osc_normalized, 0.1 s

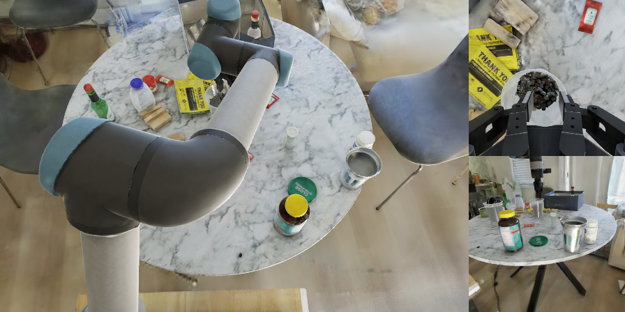R 698 -96 151, 0 0 -100, -50 -86 0, 34. Camera 60 -114 943, 46 0 -89, -1 -100 0

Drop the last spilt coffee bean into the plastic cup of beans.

[-0.030, -0.003, 0.031, 0.000, 0.000, 0.000, 0.21]
